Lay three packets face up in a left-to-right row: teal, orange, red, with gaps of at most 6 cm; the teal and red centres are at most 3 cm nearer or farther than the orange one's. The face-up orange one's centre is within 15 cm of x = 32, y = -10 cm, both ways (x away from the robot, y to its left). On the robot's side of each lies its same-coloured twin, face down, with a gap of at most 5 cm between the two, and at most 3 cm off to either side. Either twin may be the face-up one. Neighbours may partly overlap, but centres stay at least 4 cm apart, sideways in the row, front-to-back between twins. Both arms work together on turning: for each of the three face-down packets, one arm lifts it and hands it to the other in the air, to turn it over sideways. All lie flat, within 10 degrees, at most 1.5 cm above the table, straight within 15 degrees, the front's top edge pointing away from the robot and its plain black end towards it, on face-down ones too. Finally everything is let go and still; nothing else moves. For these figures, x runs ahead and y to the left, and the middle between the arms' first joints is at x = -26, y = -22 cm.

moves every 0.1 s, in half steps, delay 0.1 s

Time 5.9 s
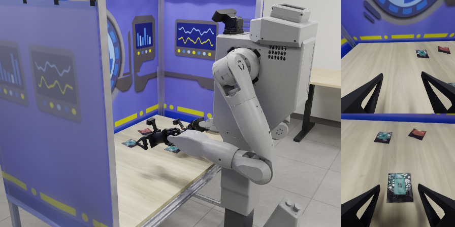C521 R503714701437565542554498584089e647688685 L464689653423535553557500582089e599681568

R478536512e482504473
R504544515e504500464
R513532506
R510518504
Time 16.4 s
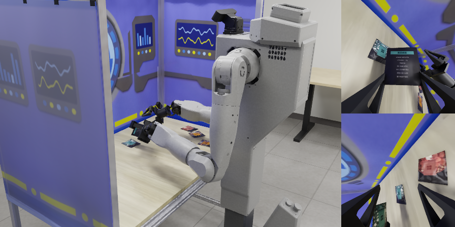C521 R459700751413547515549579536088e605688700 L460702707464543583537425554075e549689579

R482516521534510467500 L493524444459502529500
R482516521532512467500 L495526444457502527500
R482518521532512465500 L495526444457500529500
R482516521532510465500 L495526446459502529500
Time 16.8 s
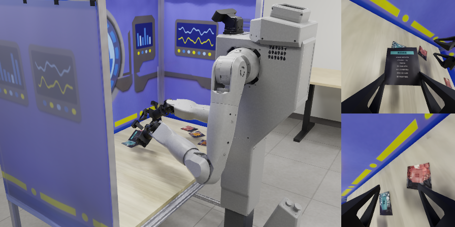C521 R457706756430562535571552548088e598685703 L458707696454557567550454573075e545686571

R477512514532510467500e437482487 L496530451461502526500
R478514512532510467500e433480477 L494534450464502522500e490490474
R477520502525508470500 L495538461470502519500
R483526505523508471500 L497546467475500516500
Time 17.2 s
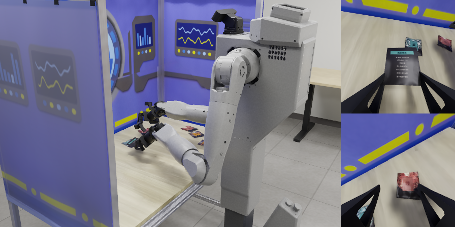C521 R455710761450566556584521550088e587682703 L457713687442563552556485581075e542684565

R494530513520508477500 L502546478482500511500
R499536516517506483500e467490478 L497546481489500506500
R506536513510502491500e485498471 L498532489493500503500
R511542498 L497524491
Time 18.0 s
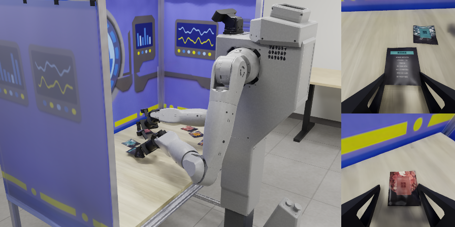C521 R455720764463564567587500548088e580680699 L457724682438565544557499582075e541684562

R508508501 L500510498
R499504492 L502504500
R497502491 L502504500
R497500493 L500504500
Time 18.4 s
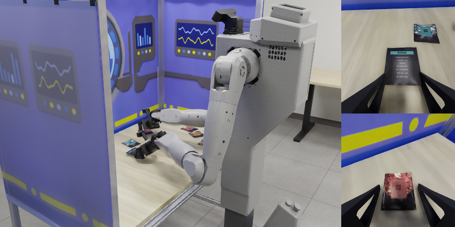C521 R457721767464564568588500547088e581680697 L456725682438565544557499582075e541684562

R499500496 L500504500
R499500496 L502504500
L502504498
L500504498
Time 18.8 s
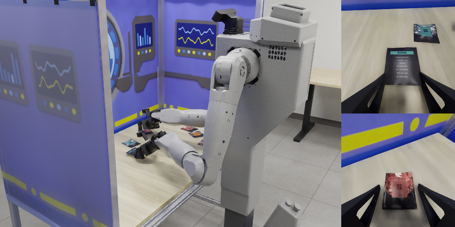C521 R457721766464564567588500547088e581680697 L456725682438564544557499582075e541684562

hold
hold
R504508499 L500504500500500500516
R511516498 L500502500500500500516
R511520498 L498492498498500500511
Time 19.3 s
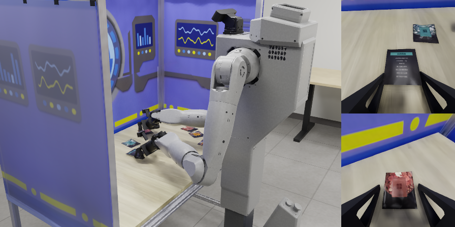C521 R457722766463564567588500548088e581680697 L457725683438564545558499582083e541684562

R506520499 L497484495
R501514504e494498487 L497456495
R501514504e492498487 L498432500
R498512498498502500495 L499436504
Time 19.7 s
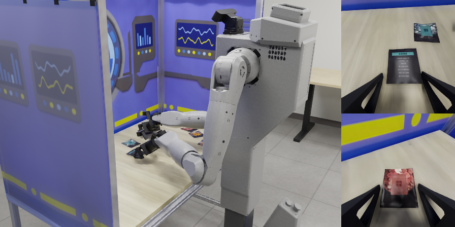C521 R458724765463564568588499548088e582681696 L457722682438566543557500582088e541684562

R502512500498502500495 L503458505
R502508502500500500491 L502480502
R504508503500500498491 L502490502
R505506505500502498491 L502492502
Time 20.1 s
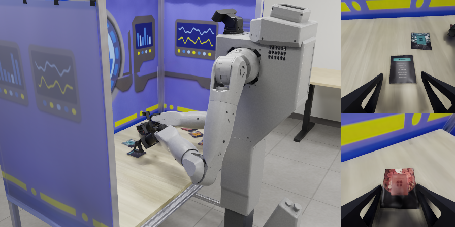C521 R457725765462564567588501548080e581680694 L456715682438565544558500582088e541683562

R507506505498502498491 L502494502
R507508505498502498492 L502494502
R506506503500500498493 L500492502
R504506501500500498494 L500494500
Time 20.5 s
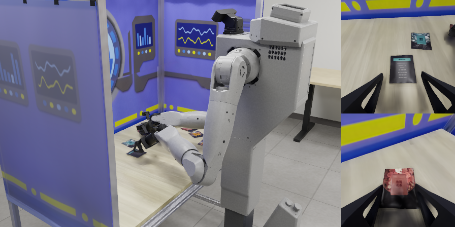C521 R457725765462564567588501548075e580680695 L456715682438565544558500582088e541683562

R504506501500500498495
R504504499498500498495
R502504498498500500505
R503504496
R502490498
R500476498
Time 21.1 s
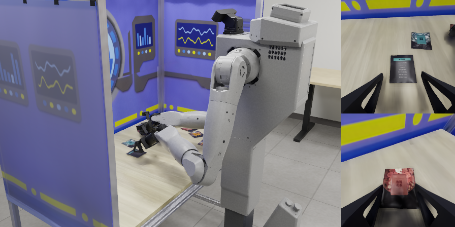C521 R457725765463564567588500548074e580680694 L456715682438565544558500582088e541683562

R498448488500492500500
R495422481501486504500
R497426469503472507500
R503450456503460505500e563522511
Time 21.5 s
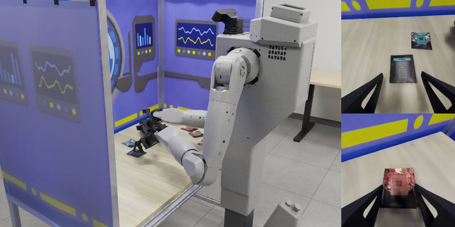C521 R459720761462567564585499552074e583682693 L456715682438565544558500582088e541683562

R512482453502458502500e568522518
R518500456502464502500
R510508465502468502500
R506512479504474503500
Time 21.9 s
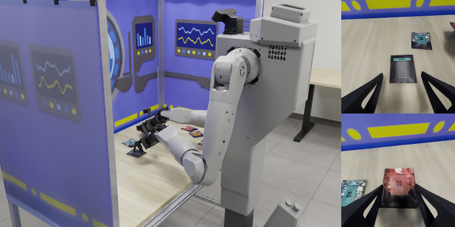C521 R460716749443566549565500576074e596686697 L456715682438565544558500582088e541683562

R501518492503486505500
R498516502503494505500
R493510503
R490502500
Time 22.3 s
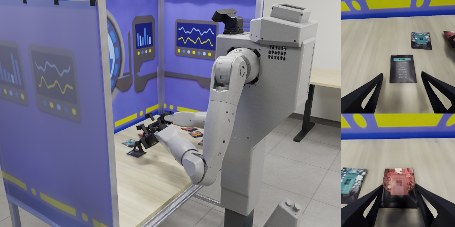C521 R462722746439566544558500581074e602687701 L456715682438565544558500582088e541683562

R489496502e499496516
R491496505e499496516
R493498507
R493500507
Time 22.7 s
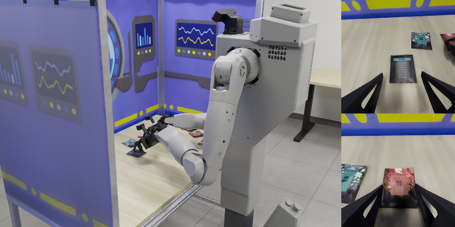C521 R462725745438566544558500582074e602687702 L456715682438565544558500582088e541683562

R495496507
R493492507
R493492505
R493492505
R495492505
R495492505
R495492505
R495492505
R497494504
R497496504
R498496502
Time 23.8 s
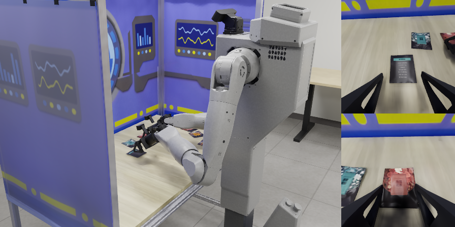C521 R461725746438565544558500582074e602686702 L456715682438565544558500582088e541683562

hold
hold
hold
R500498500500498500516
R500498500500498500516
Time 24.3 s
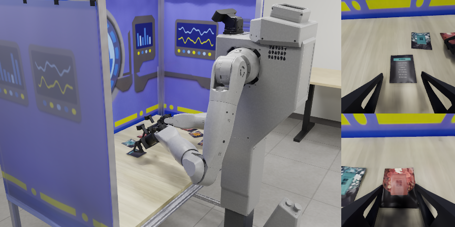C521 R461725746437565544558500582076e602686703 L456715682438565544558500582088e541683562

R500500500500500500512
R497500495
R497500495
hold
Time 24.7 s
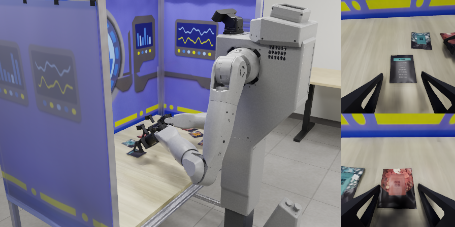C521 R461725747438564544558499582088e602686703 L456715682438565544558500582088e541683562

hold
R500486498 L495500515
R500470498 L493500531
R521448508 L481494562502504502500
R540430517 L477492587502508500500
R579442534 L467488610500510500500
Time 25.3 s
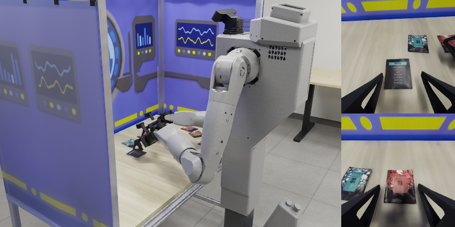C521 R462718745437565542556500583089e604687703 L455715690439565545559500581088e538684569

R615468554 L458482627502510502500
R634494557 L454484626502508502500
R636502549e631494540 L458490619502508500500
R630500544e631486542 L463504587502506500500e451484573
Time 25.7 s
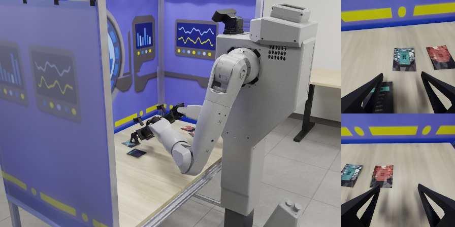C521 R479710753437564544557500582089e619688707 L450714709442565549564500577088e529685585

R633492551 L467516563502506502500e459484550
R621490551 L470528523
R607498540 L478538498
R579498525 L486528489
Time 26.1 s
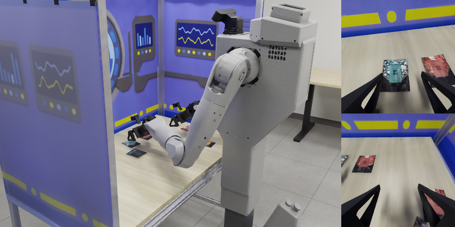C521 R504710763438565544557500582089e643685713 L444716723444565552568499573088e521682597

R560496516e566472529 L488520488
R539496511e546476530 L490512488
R526492513 L493508493
R512492510 L495506495
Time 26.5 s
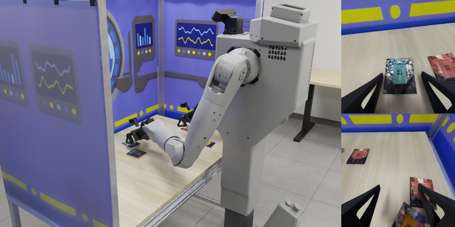C521 R517711766438566543556500583089e657680718 L441720721444565552567499574088e521682596

R504494503 L498504498
R500494502
R500494502
R500494502 L498504498
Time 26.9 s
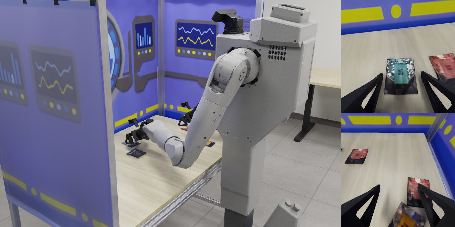C521 R518710767438565543556499583089e658679719 L441720721444564552567499574088e521682595

R500494500
R500496502
hold
hold
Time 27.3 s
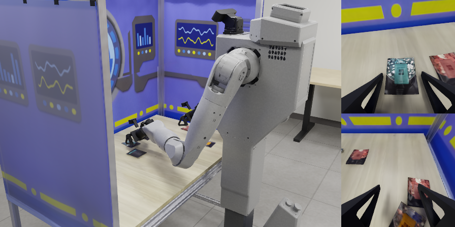C521 R518710766437565543556500583089e658679719 L441721720444564552567499574088e521682595

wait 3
L497506504
L493514503
L495516503
L497512504
L497508504
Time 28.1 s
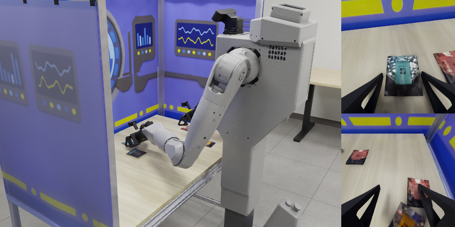C521 R518710767437565543557500582089e658679719 L440725720444565551567500574088e521682595

L499508504
L500510502500500500495
L502512502498500498495
L502510500498500498491
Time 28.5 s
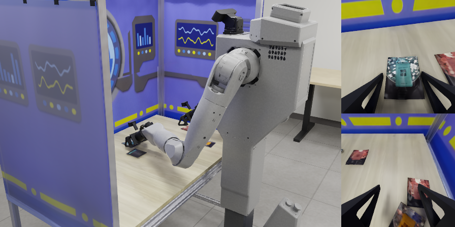C521 R518710767437565543557500582089e658679719 L439725720442564552567501574086e520682596

L504508503500500498491
L504506503500500498491
L506508503501502496491
L506506503501502496492
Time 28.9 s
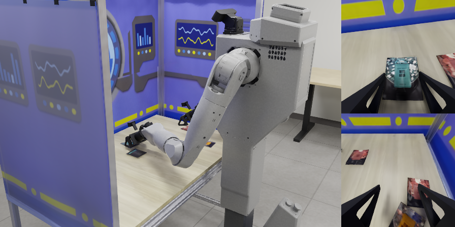C521 R518710767437565543557500582089e658679719 L439725720442563551567501575077e520682596

L506506503500500498493
L506506501498500498494
L506506501498500498495
L506506501500500498505
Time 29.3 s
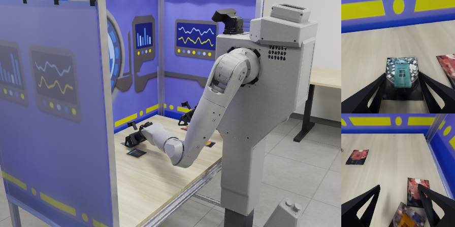C521 R518710767437565543557500582089e658679719 L438725720442563551566501575075e520682596

R506500503500502500500 L506488501
R511502506 L506474501
R520504512500506500500 L494446485498498500500
R528508513500508500500 L479424468500494502500
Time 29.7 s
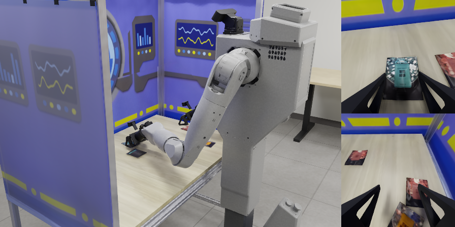C521 R519710767437565544557500582089e658679719 L439725720443565551567500575075e520682596

R537512518500510500500e528488505 L455430440501486504500
R543516519498510498500e531484507 L436458412501480506500
R547518524501508496500 L445496416499482504500
R544520526500508498500 L463526429498486502500
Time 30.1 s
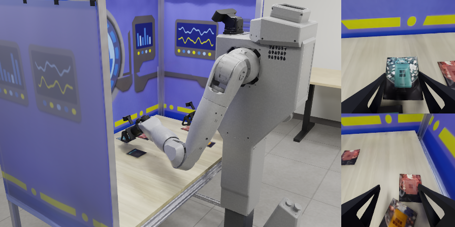C521 R526712772441565548563501577089e663677718 L433713709439564547560499580075e521682591

R535528518500508500500 L481534458498492502500
R528534513500506498500 L487528482499496504500
R517534505 L489518492
R510530502 L487508494
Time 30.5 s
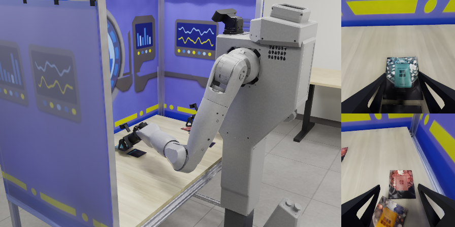C521 R532716776444565551567500574089e667676717 L431722702439566543557499582074e522682586

R502522500 L487502496
R502516500 L488502498
R500512498 L490500498
R499510496 L489500496
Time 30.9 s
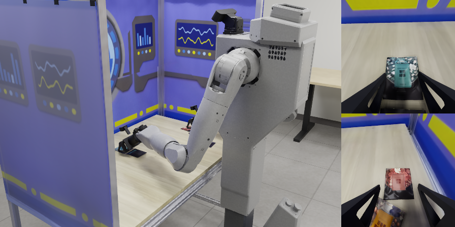C521 R533720777444565552568500573089e667676717 L430725701438566543556499583074e522682586

R499504496 L490500496
R499502496 L490498496
L490496496
L490496496
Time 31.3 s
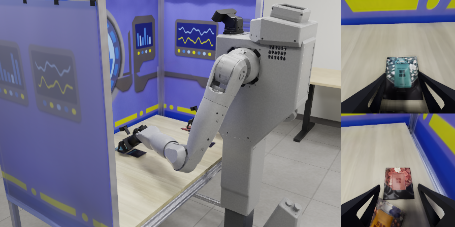C521 R533721777444565552568500573089e667676717 L430725702437565543556499583074e522682587

L490496496
L492496497
L493496495
L494496497
L496496497
hold
R495510503 L500498500500498500517
R491518505 L500498502500498500517
R495520503 L500488500500500500511
R497512506 L500480500
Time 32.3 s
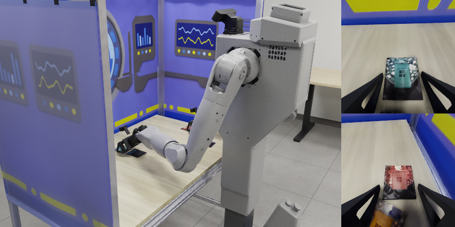C521 R533724777445565551567499574089e667676717 L429725702437565543556500583088e522682587

R497510504 L500454500
R498512500 L500432502
R498510500500502502495 L499438504
R498510500500502502495 L500462502
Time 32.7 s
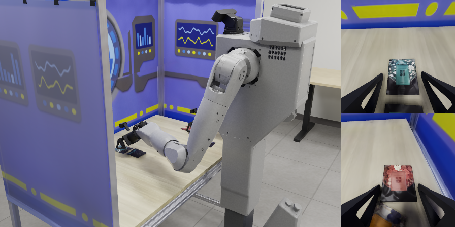C521 R533725777444565552567499574089e666676717 L430719701437566542555500583089e522682586

R500510500498500500491 L500482502
R502508500498500498491 L500492502
R504508503500502498491 L500494500
R506506503500502498491 L500494500
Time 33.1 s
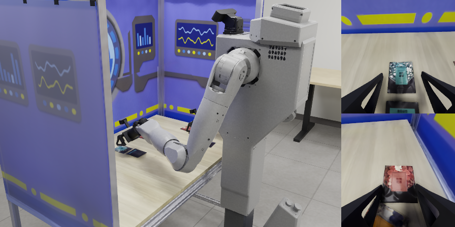C521 R532725777443564551567501574077e666676717 L430714702437565543556500583089e522682586

R506506503500502498492 L500496500
R506506503500502498493
R506506503500502498494
R504504503500502498495
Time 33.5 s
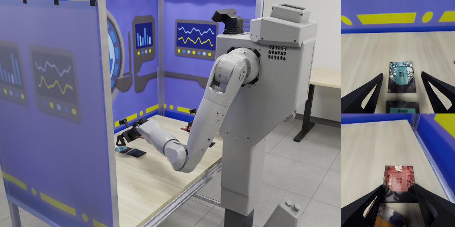C521 R532725777443564551567501574074e666676717 L430714701437565542556500583089e522682586

R504488503500502498495 L501496504507500497500
R504474503500500498505 L505492509511500494500
R487446492493498505500 L509488516520500487500
R469424481486498514500 L516484525530500481500
R443422468475498526500 L525482533537500476500
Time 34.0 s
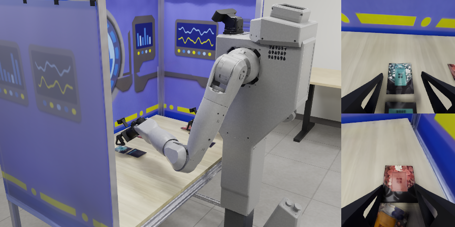C521 R532723775444566550567501574074e666677716 L429713702440565546555492583089e522682586

R421436452466496533500 L530482538541500472500
R412452443459496536500 L532480538543502471500
R414460443460496534500 L530478536543502471500
R416464445462496534500 L527478535541500471500
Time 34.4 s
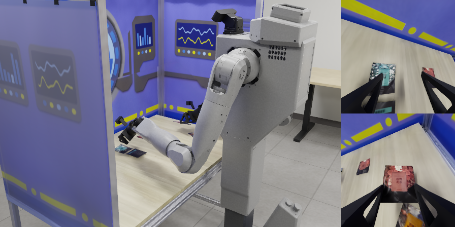C521 R518710767430564532563533570074e658681712 L434707710454558567550454574089e527684589

R417464451462496534500 L527478535541498471500
R418462456462498534500 L528478539543500471500
R417460453462498534500 L530480538543500471500
R417462450462498534500 L527486533541500471500
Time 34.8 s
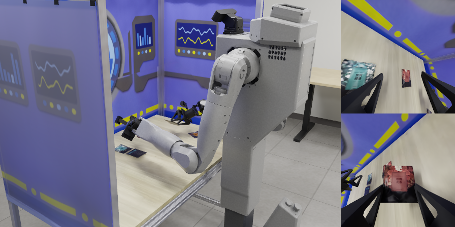C521 R502706756417553514550564558074e647686705 L438700717465542584538425554089e533686594

R417462451462498534500 L527484535541500471500
R419460454462498534500 L526482537541500471500
R418458456460498534500 L528480537541500471500
R419460454460500534500 L527482535537500472500
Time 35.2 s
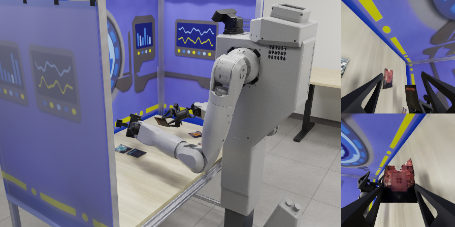C521 R487700746407536499533587537074e634689697 L442694723471521594521406527089e539688601

R419460454462500534500 L527488535533500473500
R426464457464498532500 L529490535528500478500
R435466465469498527500 L529490535523500484500
R450472473476500520500 L527496533514500490500
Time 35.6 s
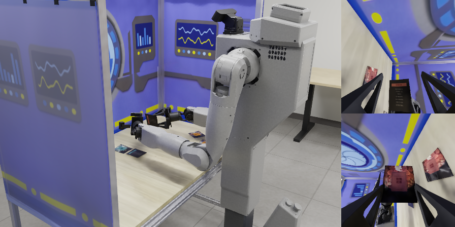C521 R474695739402516492515598515074e622690690 L446691729473505596506400507089e544688607

R459474477481500517500 L525502531507500493500e503500509
R474480485487500514500 L516502523e494500497
R483484493492500509500 L510504514
R492486499497500506500e502500512 L496500501
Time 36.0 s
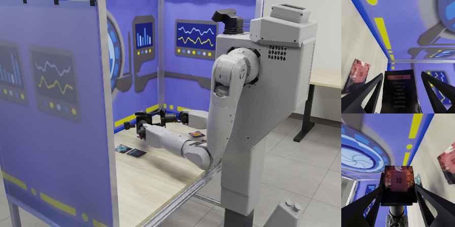C521 R466692734400504491503600501074e615690686 L453691736475500597499400500089e547688610

R496488499e506500513 L494498499
R500488500
R503492509
R504492511
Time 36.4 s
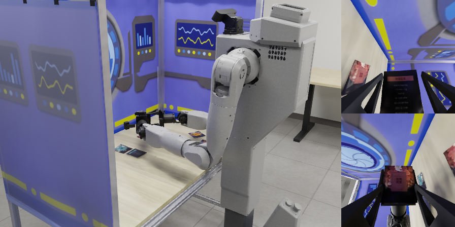C521 R464691731401502489502600499074e614690686 L452690736475500597500400499089e546688610

R503492509
R501494504
R500496502
hold
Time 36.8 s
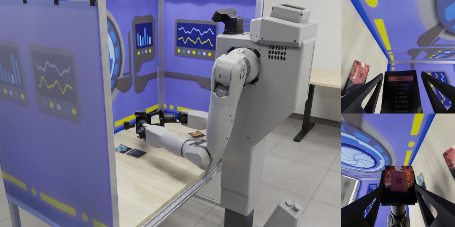C521 R464691732401502489502600499074e614690687 L452690736474500597500400499089e546688610

hold
L505502505
L510504512
L513504516
L515504519
L517500519e493500495
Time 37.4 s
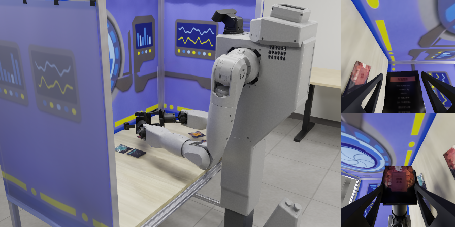C521 R464691732401501490501600499074e614690687 L452691737473500596500400500089e546688610

L513498516e487500492
L505498507500502500495
L494500497500498500495
L498500500500500500491
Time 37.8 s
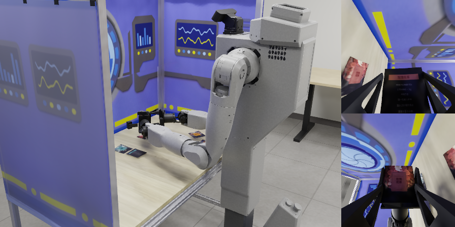C521 R464691732401501490501600499074e614690687 L455691740474500597500400500086e546688610

L504500503500500500491
L502500500500500500491
L504502501500500500491
L504500503500502500492
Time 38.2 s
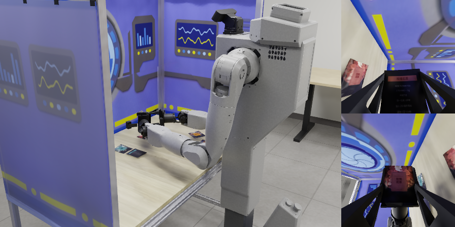C521 R464691732401501490502600499074e614690687 L454691740474499596500400499077e545688610

L502498502500500500493
L500500500500500500495
L502502500500500500495
L500500500500500500505
